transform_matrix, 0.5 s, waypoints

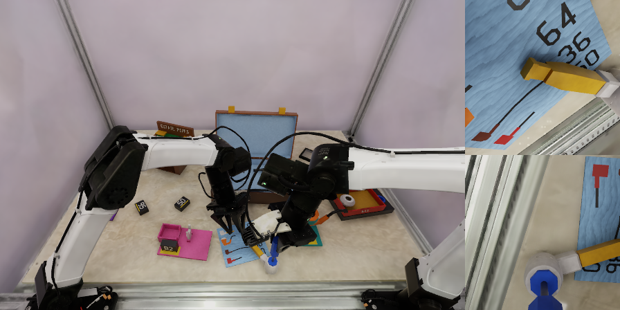R 99 -86 132, -11 25 -96, 93 36 -1, 21. L 176 10 70, -53 -30 -80, -28 -83 49, 33. Camera -172 28 638, 76 -1 -65, -1 -100 1
right matrix: -0.338 0.935 -0.111 0.099 0.900 0.356 0.252 -0.086 0.275 -0.015 -0.961 0.132; gripper: 0.021
left matrix: 0.804 -0.276 -0.527 0.176 -0.479 -0.826 -0.299 0.010 -0.352 0.492 -0.796 0.070; gripper: 0.033

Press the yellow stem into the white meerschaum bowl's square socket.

right matrix: -0.331 0.938 -0.107 0.102 0.919 0.346 0.188 -0.094 0.213 -0.036 -0.976 0.118; gripper: 0.000
left matrix: 0.891 0.102 -0.442 0.187 -0.038 -0.954 -0.298 -0.004 -0.452 0.282 -0.846 0.081; gripper: 0.034
